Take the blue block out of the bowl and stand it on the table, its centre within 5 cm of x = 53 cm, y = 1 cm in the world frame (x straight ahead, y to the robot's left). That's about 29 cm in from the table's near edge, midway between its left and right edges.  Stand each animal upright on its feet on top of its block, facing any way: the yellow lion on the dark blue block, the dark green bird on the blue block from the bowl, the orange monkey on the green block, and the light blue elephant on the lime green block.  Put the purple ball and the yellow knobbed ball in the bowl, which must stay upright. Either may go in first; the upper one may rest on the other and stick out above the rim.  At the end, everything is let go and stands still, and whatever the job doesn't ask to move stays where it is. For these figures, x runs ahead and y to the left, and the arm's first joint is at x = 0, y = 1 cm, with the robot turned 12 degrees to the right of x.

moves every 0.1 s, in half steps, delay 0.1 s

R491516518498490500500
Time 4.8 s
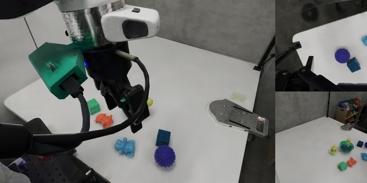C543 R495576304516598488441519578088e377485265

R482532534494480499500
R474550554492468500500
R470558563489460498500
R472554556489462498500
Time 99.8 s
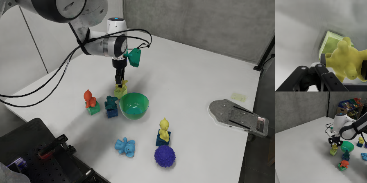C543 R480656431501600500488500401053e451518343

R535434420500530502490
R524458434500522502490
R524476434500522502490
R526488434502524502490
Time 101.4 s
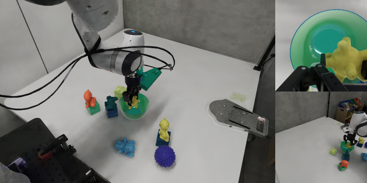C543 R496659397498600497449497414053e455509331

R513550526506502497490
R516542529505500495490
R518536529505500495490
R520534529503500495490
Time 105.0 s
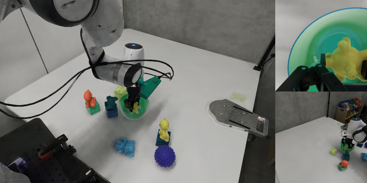C543 R497671400500600499448499415056e458518336

R498464498500500500516
R500432498500504500507
R497406496500506502500
R506388468498522502500
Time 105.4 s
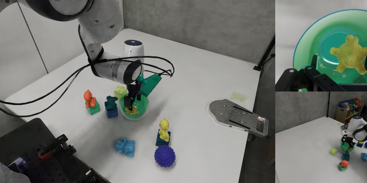C543 R498666400501600500448501415076e457514334

R515378440499536504500
R523398418499542504500
R525420409499542506500
R523442408499540506500
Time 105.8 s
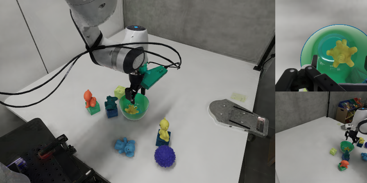C543 R503650394503600500435502424075e453503327

R512466435499528506500
R514476436499528506500
R517478433499530504500
R526476424501534504500
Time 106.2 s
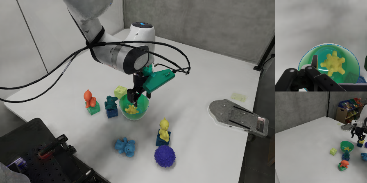C543 R507644382502600500424501435075e451497320

R521480441501526504500
R524482438501526504500
R528484435501528504500
R532486426501534504500
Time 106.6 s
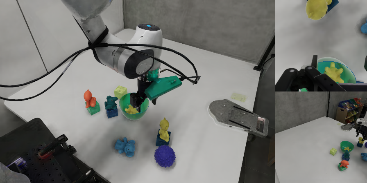C543 R511642372501600499415501447075e450494316

R525488442503526504500
R527492440503528504500
R530494437503530504500
R535498428502532502500
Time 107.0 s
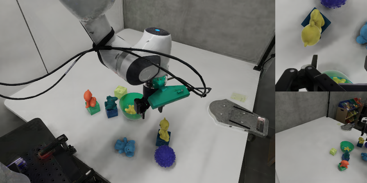C543 R516640361501600499409500459075e450493312

R530498445502526502500
R532504445502526502500
R534510442504530501500
R538516433504532501500
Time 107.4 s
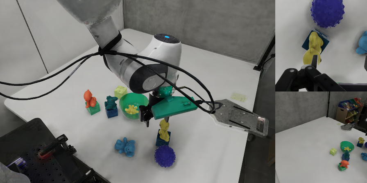C543 R520641350500600498404499473075e451492309

R541530431504534499500
R541538437504532499500
R537546452504530499500
R528540476504520499500
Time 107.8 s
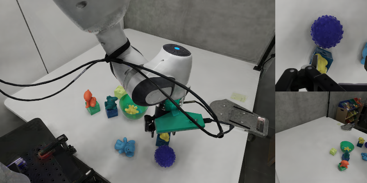C543 R525643338500600498401500489075e453493306

R523544491504516499500
R520546500504516499500
R521546502504514499500
R522546500502514502500
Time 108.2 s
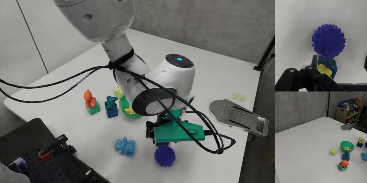C543 R526647334500600499400500497075e456495306

R523540502502510502500
R525536505502508500500
R526536509504506499500
R526536509
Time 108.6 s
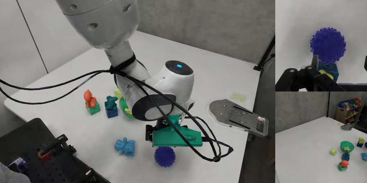C543 R526650333499600498400499501075e458497307

R524538509
R525534511
R525528511
R525522511
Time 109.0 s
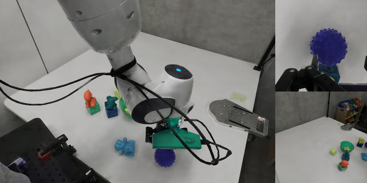C543 R526653333499600499400499502075e459498308

R525518511
R525516511
R520516510
R514514507
